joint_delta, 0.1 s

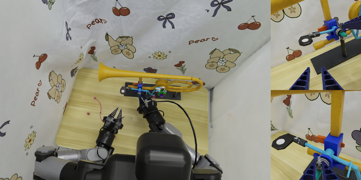R joints -24 -23 46 -106 26 32 -35, 477 44 201, 85 50 -18, 50 -86 -5, 11. L joints -17 63 -72 -123 -73 61 -11, 379 165 195, 95 -29 -9, -30 -92 -25, 20. Camera 20 56 1292, 41 2 -91, 7 -100 1

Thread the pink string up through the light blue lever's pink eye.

R519485503469502508497499 L500500500500500500500499
